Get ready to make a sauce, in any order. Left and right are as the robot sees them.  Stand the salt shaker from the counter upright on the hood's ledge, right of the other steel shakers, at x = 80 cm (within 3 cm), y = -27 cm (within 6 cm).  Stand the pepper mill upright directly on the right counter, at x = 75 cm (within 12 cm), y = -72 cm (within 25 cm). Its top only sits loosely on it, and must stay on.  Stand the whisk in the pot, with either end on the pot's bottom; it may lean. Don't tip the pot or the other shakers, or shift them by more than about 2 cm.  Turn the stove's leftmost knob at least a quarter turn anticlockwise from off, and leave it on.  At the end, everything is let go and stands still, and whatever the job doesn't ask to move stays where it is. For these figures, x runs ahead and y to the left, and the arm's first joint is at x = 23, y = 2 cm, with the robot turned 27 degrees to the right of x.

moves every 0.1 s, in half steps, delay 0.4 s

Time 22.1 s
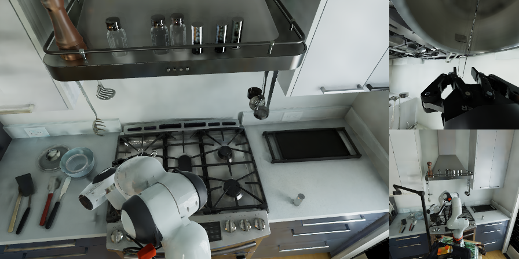C549 R425751421532545583406501535045e478643314

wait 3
R491488474
R482476448
R476474420494496500500
R475476400489494501500
R484480408486494501500
R491490406480490502500
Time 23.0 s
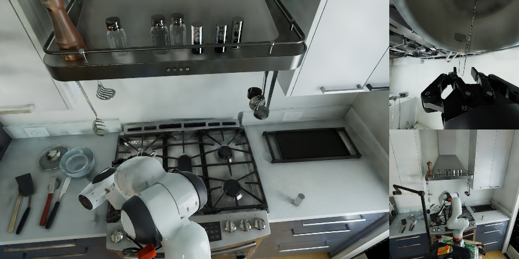C549 R424750420531545583406501535045e478643313

R494500405476486501500
R493508403472482499500
R496510400469480500500
R496510397469480500500
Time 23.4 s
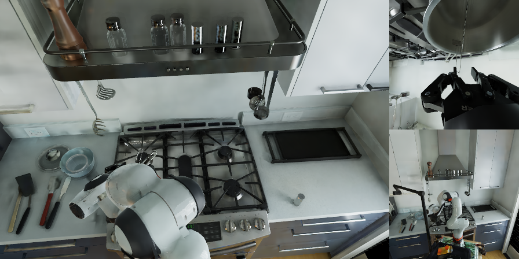C549 R419748409528549582406500533045e477638305

R496508400469480500500
R494508398470480498500
R493508397470478498500
R493508400472478499500
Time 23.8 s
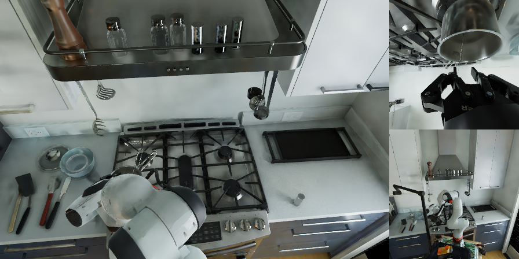C549 R416749395521560577403501525045e477633294

R493508400472478499500
R492508401472478499500
R491508403473478501500
R488514403473478501500
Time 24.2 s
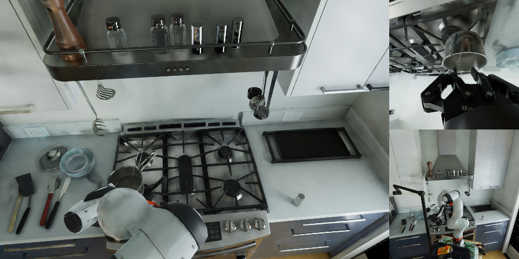C549 R413751380512572568401502516045e477630282

R489520404473478501500
R490522416476480501500
R489536420477482502500
R488546422477484502500
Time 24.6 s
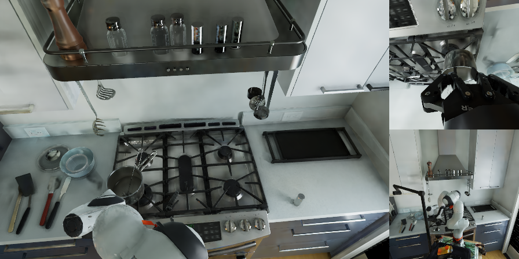C549 R411754366505582557400502506045e477629271

R491546437480486502500
R490560444483488501500
R487574450484490500500
R487566463487492500500
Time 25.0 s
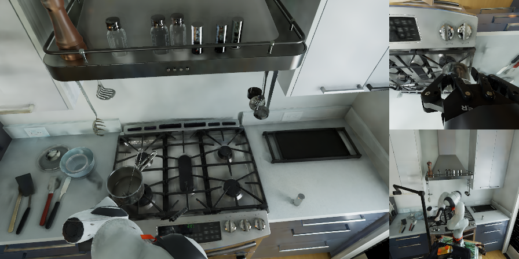C549 R409757353501588547400501498045e479628265

R484576466486496501500
R481584470487498502500
R478566479489498504500
R473570485488500505500
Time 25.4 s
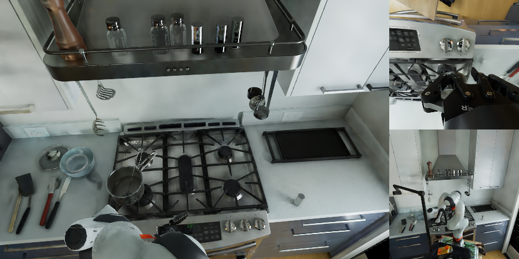C549 R409764345499591542400502494045e478628267

R471566494489500504500
R471566497490500505500
R474552499492500504500
R476546506493500502500
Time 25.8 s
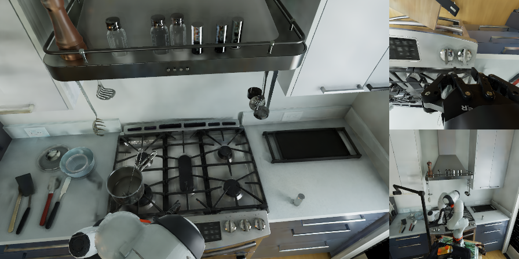C549 R410773340500592539400503492045e476629276

R478540513
R481536516
R483534514
R484532513
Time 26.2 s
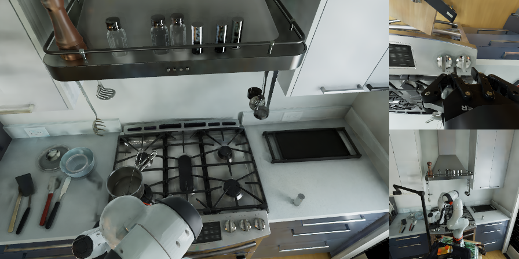C549 R409781339498593537400501492045e475632288

R484528510
R484526510
R484526510
R484524510
